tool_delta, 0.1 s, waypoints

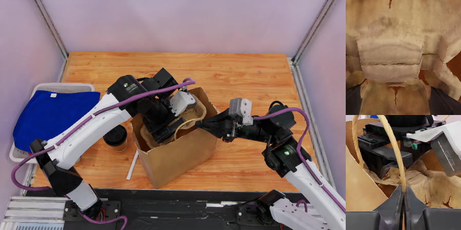R 74 611 337, -98 -4 20, 20 -19 96, 3. L -39 704 360, 35 92 15, 49 -5 -87, 62. Camera 959, 0 86 51, 100 0 0

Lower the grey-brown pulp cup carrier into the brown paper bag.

R500500501499500501497 L461504580501473499507
